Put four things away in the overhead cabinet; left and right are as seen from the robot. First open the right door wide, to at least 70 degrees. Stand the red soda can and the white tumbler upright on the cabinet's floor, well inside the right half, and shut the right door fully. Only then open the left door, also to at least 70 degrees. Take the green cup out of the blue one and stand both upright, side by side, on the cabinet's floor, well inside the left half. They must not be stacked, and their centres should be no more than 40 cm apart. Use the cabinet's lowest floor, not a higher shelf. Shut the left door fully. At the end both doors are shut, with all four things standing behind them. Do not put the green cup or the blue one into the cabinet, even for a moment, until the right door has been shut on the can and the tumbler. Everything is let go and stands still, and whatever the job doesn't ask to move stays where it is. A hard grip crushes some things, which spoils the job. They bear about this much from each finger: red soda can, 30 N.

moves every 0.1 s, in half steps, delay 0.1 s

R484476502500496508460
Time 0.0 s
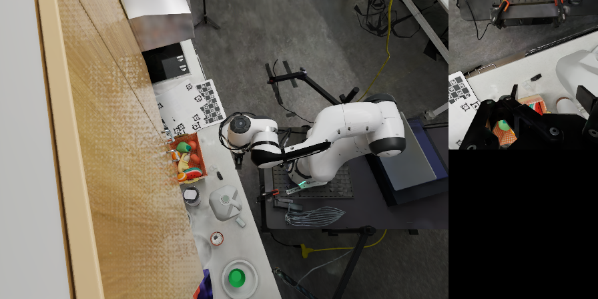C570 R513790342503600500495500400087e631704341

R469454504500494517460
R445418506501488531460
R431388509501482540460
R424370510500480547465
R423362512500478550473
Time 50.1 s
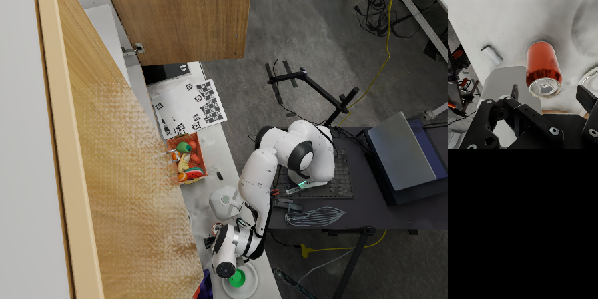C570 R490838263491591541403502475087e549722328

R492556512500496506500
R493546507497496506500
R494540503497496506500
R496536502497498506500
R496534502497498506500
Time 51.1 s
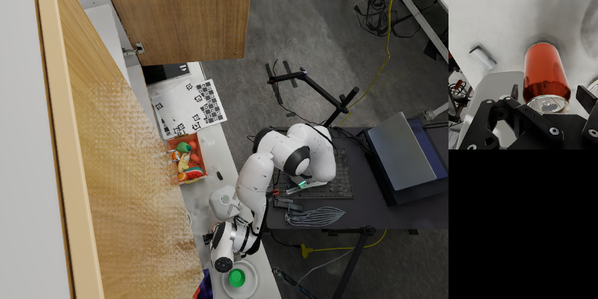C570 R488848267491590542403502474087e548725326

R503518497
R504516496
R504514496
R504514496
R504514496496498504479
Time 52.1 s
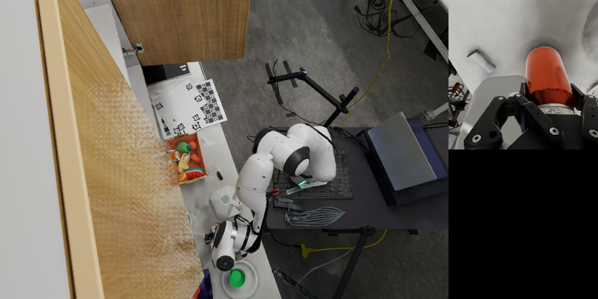C570 R489851267489591541404501473067e548725326

hold
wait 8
R496482496
R493464490500498500500
R473456488500492500500
R454452487500486500500
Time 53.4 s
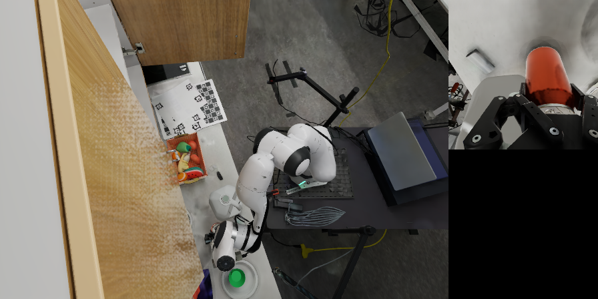C570 R488850267488591541404500473067e548724326

R433462489501482499500
R422474492500480497500
R438486496501484496500e486518492
R442500494501486493500e479526491
R446510490501486493500
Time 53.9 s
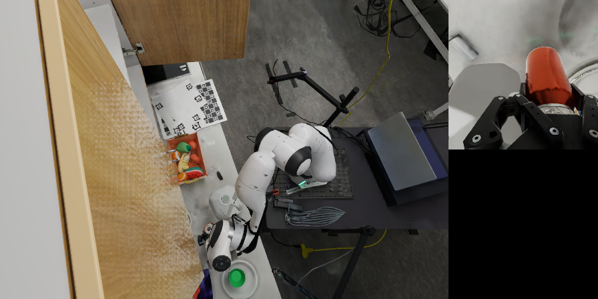C570 R479844267483590539406497465067e549724326

R447514483500486494500
R457516481500488494500
R464522483500490494500
R471526484500492494500
R474526484500492494500
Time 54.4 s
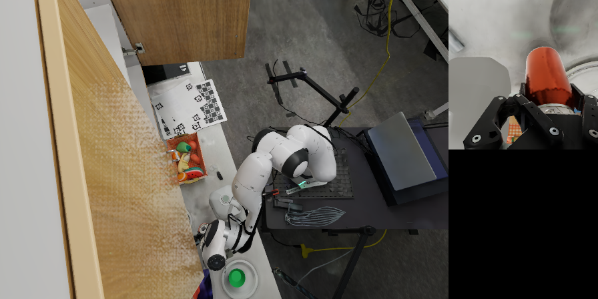C570 R473845267481590539409498460067e547726325

R476524485500494494500
R478524485500494494500
R480524486500496494500
R483524486500496494500
R484522488500496494500
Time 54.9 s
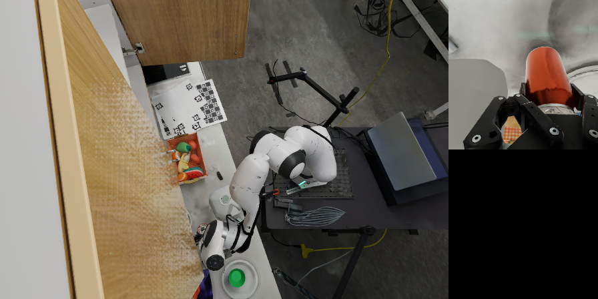C570 R471848266480590539409498458067e545728325

R484516488
R486512489
R486508489
R486508489
R486508489
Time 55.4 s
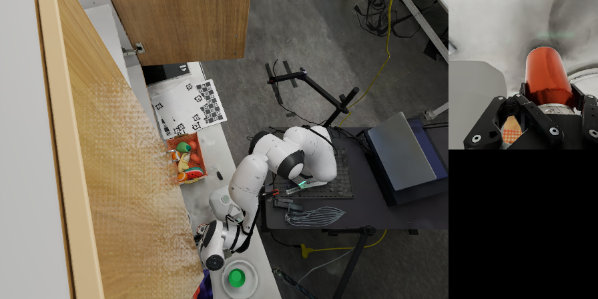C570 R471849266481590539409499458067e544729324

R487508490
R491508495
R496504499
hold
R503498503
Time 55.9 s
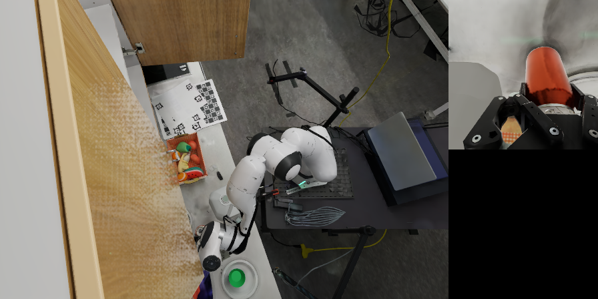C570 R469851264481591537410499456067e543731324

R504498504
R504498504
R504498504
R503498503
hold
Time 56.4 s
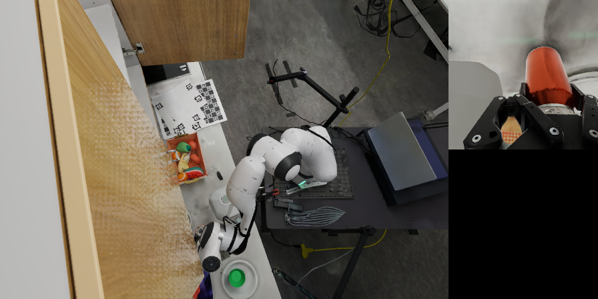C570 R469851264482591538410500456067e542732324

hold
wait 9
R503498500499502501521
R503498500499502501521
R503498500499502501519
R503498500499502501510
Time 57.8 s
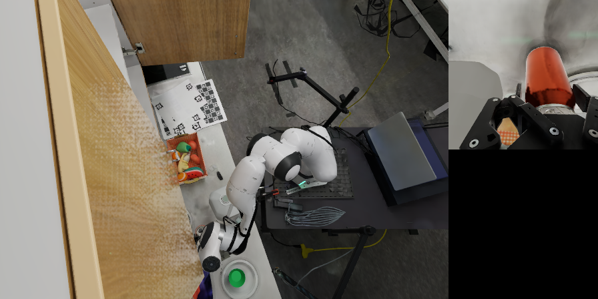C570 R469851265482590538410500456081e542732324

hold
hold
hold
hold
hold
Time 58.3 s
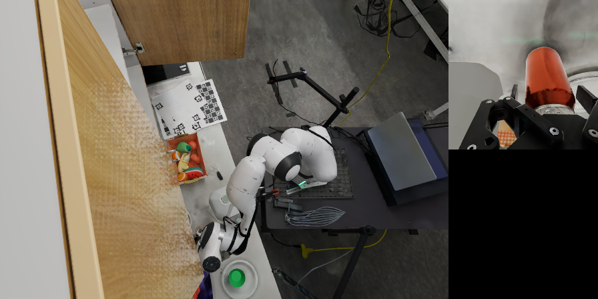C570 R469851264482591538410500457087e542732324

hold
hold
hold
R500498500506494503500
R499498499513490507500
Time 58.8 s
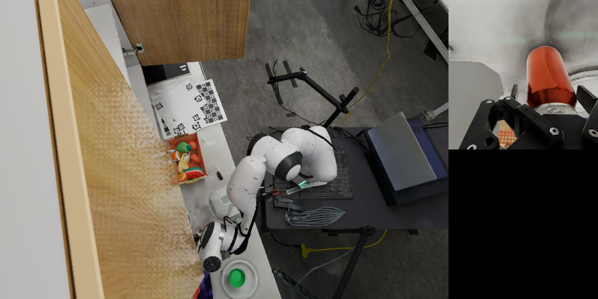C570 R470850265482590539410500457087e543731323

R497494497526482513500
R496492499536478520500
R494492497543476524500
R492494500543476527500
R487498502543476530500
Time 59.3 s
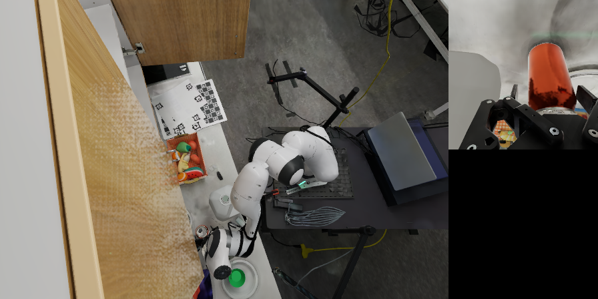C570 R470849265469582549415500447087e544731318

R483502506543476530500
R480506506540476530500
R479512505536478529500
R480514503529482525500
R483514500523486519500
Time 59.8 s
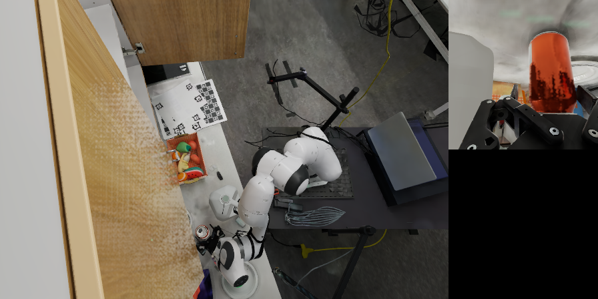C570 R469848266448561559424499435087e547733310

R484510499519490515500
R484508496514492511500
R486506495510494510500
R487508493509496508500
R490508493507496507500
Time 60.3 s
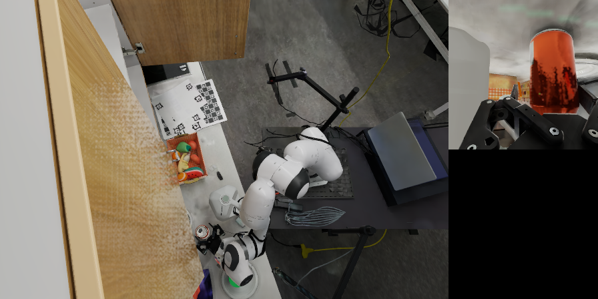C570 R468849267441554561428499431087e548734307

R491508492507498507500
R493508490506498506500
R493508490507498504500
R493510490506498503500
R491508492
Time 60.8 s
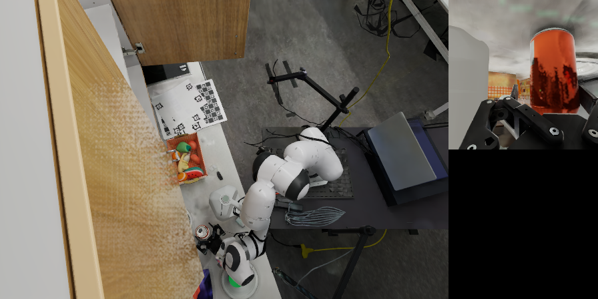C570 R468849267439551561429500430087e548735306

R491504492
R491502495
R494500497
hold
hold
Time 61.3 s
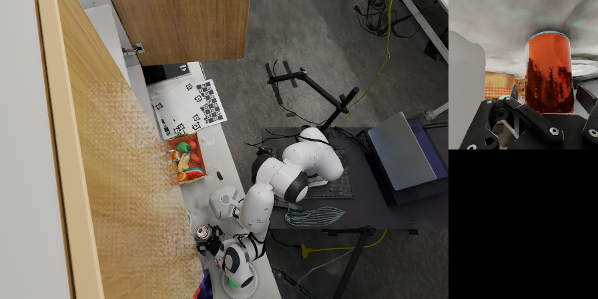C570 R467850266439550562429499430087e547737305

hold
hold
hold
hold
hold
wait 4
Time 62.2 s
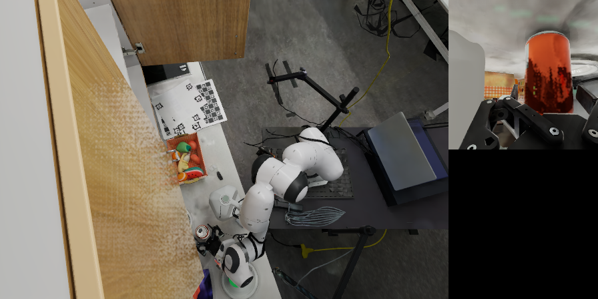C570 R467850266439550562429500430087e547737305

hold
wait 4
R501498501500500500479
R501498501500500500479
R501498501500500500481
R501498501500500500490
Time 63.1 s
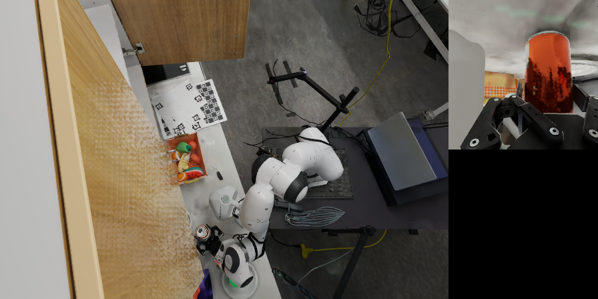C570 R467850266439550562429500430071e547737305

hold
hold
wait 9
R499476501
R497454503
R490428510
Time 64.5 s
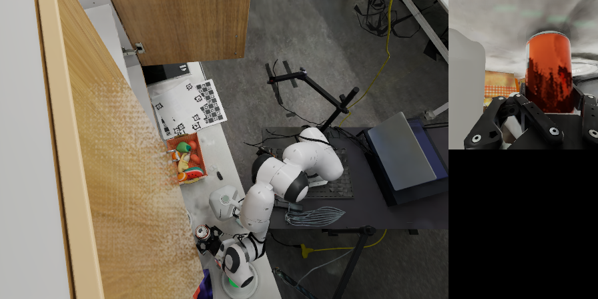C570 R467849266439549562429500430066e547736305

R486414520
R489434520
R498462517
R503490511
R506506503
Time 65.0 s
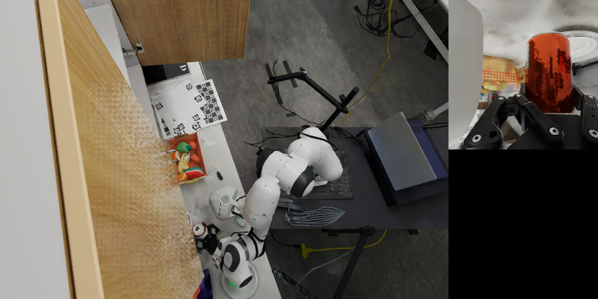C570 R464836268438548562429499430066e551730308

R504510501
R501508499
R499508499
R499506499
R497506497
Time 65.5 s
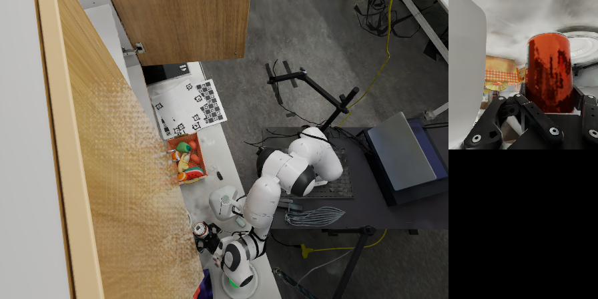C570 R465837269439549562429500430066e551729309

R497506497
R498506496
R498504496
R498504496
hold
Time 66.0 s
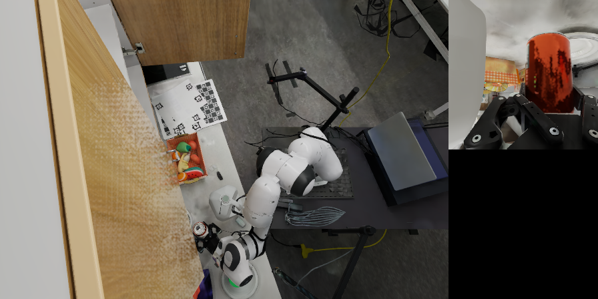C570 R465837269439549562429500430066e551729309

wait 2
R489474509500496500500
R482446519500490500500
R480402536499484501500
R483364553500478503500
R499340571502472504500
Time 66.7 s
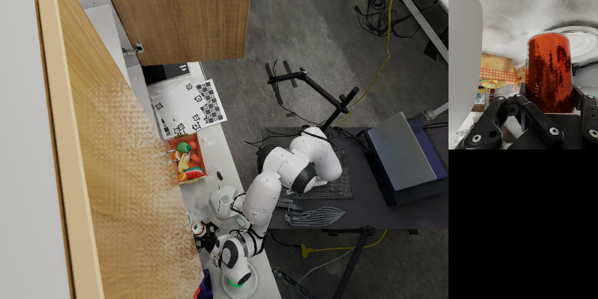C570 R462832270438552559431500427066e553726313

R513332582503470506500
R523376569503476506500
R534380574506478506500
R542382575504478504500
R545368584503476503500
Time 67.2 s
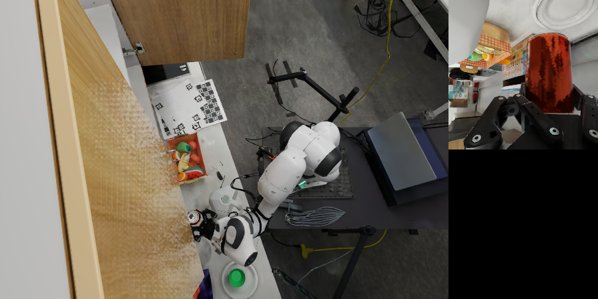C570 R460808279429551548443499418066e572709324

R546352594503474503500
R542384578504482504500
R545382584504480507500
R547384584504478504500
R543374594503474503500
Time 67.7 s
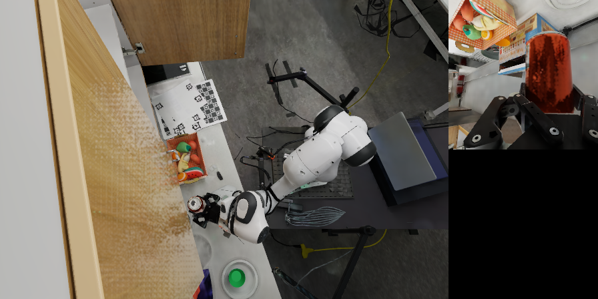C570 R464787291423551537456499410066e598701331

R542360604502472504500
R542356606502470504500
R544358605502468504500
R541372597502468504500
R536384587500468503500
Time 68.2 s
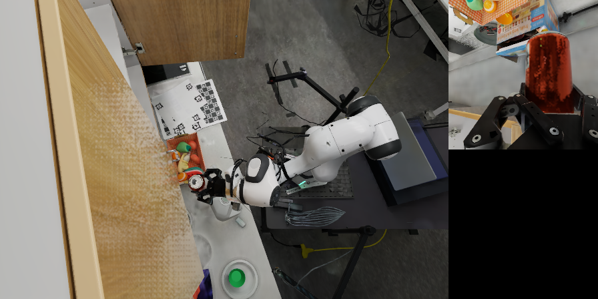C570 R467762308417551522474499403066e622702339

R529400577501468501500
R520410572500468500500
R510418568500468500500
R502424565500468497500
R489424564500466497500
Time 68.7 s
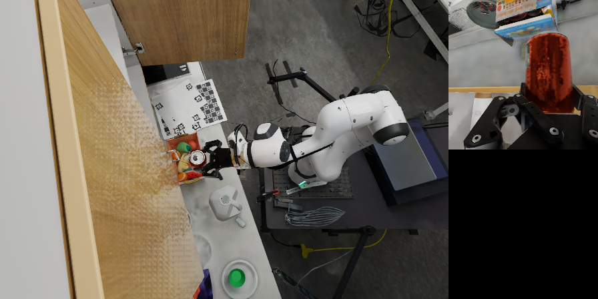C570 R469741324413549505494499400066e633706354

R476418563500464497500
R454416566501464499500
R435418568501464496500
R422438556503470494500
R418454540504474493500
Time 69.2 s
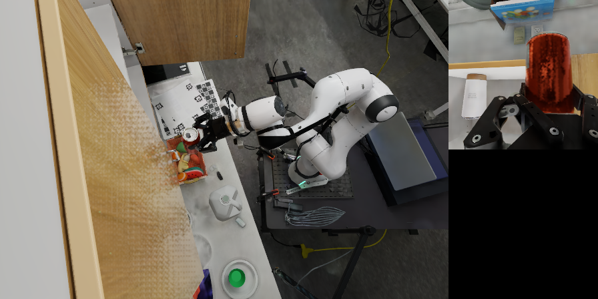C570 R462724339413547486516499401066e629710374

R413466528504478493500
R431480515505484491500
R422486509505488491500
R412492508505492491500
R398492508505492491500
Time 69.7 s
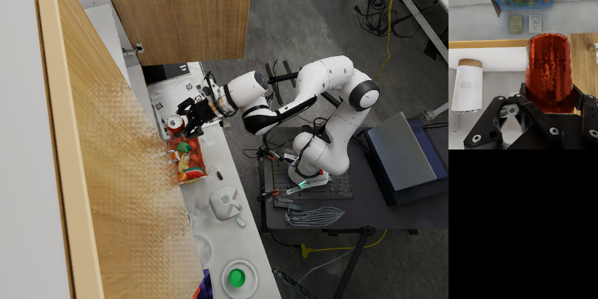C570 R450716345415546475527498404066e615712385

R412496505505494491500
R410498502507496493500
R407498500507496493500e409484466
R398500500507496493500e400486460
R414500498507498493500
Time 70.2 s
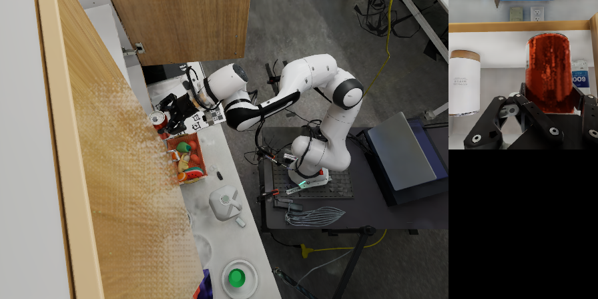C570 R435715348416546471531497405066e601712385

R412500494507500493500
R408500493507500493500
R402502493508500494500
R402502490508500494500
R412502488508500494500
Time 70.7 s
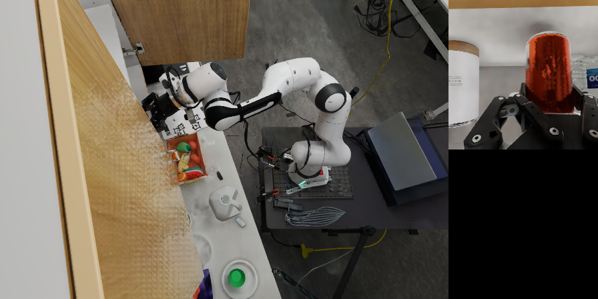C570 R419716349417547471532497405066e586712381

R425498489506498494500
R446496490506498494500
R459500491506498494500
R466506490504498496500
R470510488504498496500
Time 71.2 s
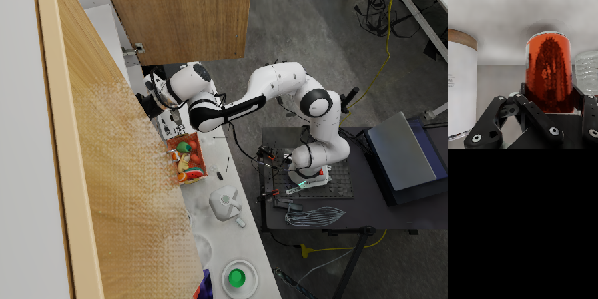C570 R407717349417548472531498405066e574714377

R474512487504496496500
R478508485504496496500
R484510485
R488512486
R490514488
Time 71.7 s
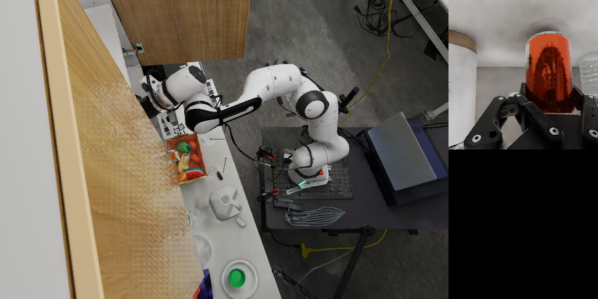C570 R404720349417548472531498405066e571715377

R490514488
R491516486
R491512483
R492510482
R492508482
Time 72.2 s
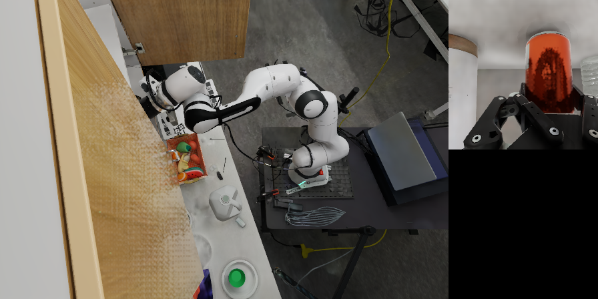C570 R404721350417549472531498405066e570715377

R494506483
R494506483
R494506483
R494504486
R496502493
hold
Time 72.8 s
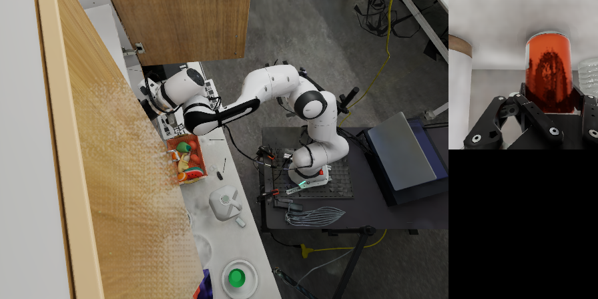C570 R403722347418549472532500405066e570716377

R499498504
R499498504
hold
hold
hold
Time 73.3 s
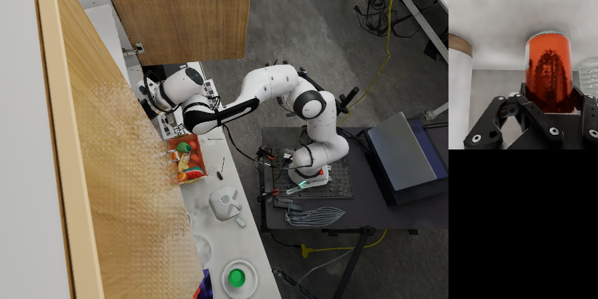C570 R403722348418550472533500405066e569716377

hold
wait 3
R501500499500502500521
R501500499500502500521
R501500499500502500519
R501500501500502500510
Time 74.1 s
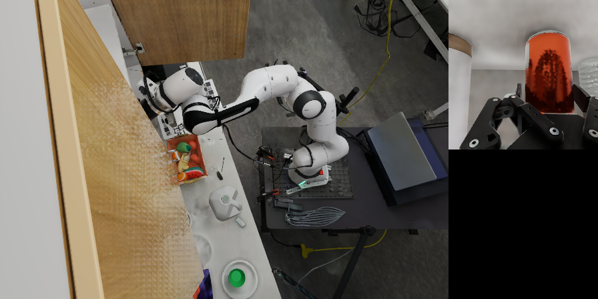C570 R403722347418550472533499405081e569716377

hold
hold
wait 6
R527496509
R551492518
R577488526
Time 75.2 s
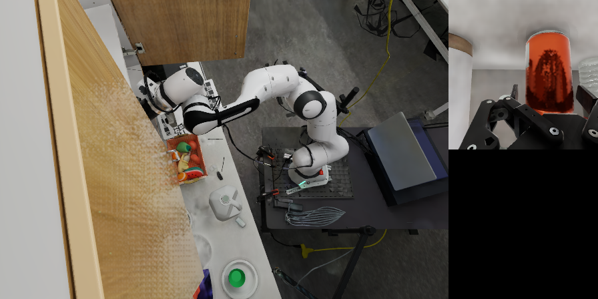C570 R404721348418550472532500405087e571716377

R593488527
R597486529500498497500
R596486530503498494500
R591486529505498491500
R590482530505498489460
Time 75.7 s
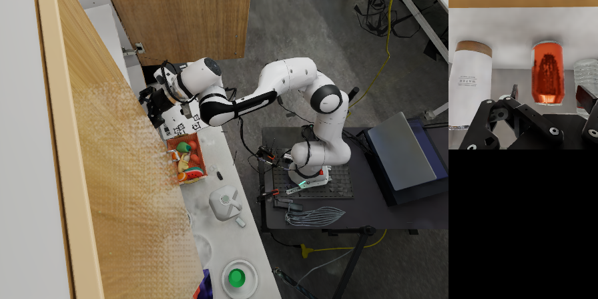C570 R418717356418551475530501404087e585712380

R590478533507498487460
R590474536508498486460
R573478525505496489460
R574476526504496490460
R579474528504494490460
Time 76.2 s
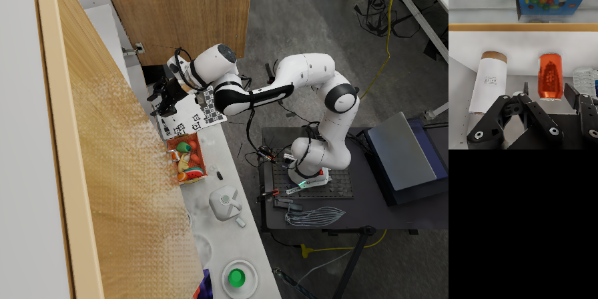C570 R431713364421559480527504404053e596709380

R590468536504494490460
R576470528504494493460
R580466529503494494469
R586466532504492493478
R594464537504492493486
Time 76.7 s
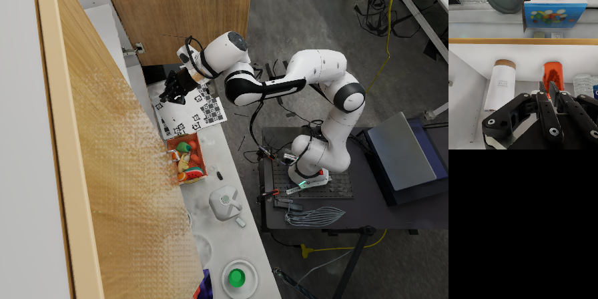C570 R443709371425564484525505403008e604709381

R580466529503492494500
R581466530504492496500
R586466532504492496500
R596464536506492494500
R581468528504490496500
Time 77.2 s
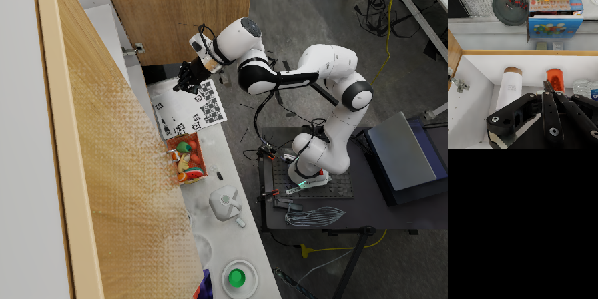C570 R455706379428568486524505403000e611711384

R584468530503490497500
R587468533503490497500
R597468537504490496500e554518510
R583470529504490498500e547514506
R586470529504490498500
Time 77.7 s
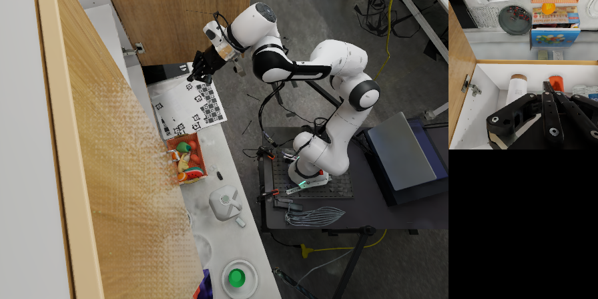C570 R467702387431571487523505403000e618713385

R590470527503490497500
R597470531501488496500
R583470523501488499500
R586470526500488500500
R590472527500488500500
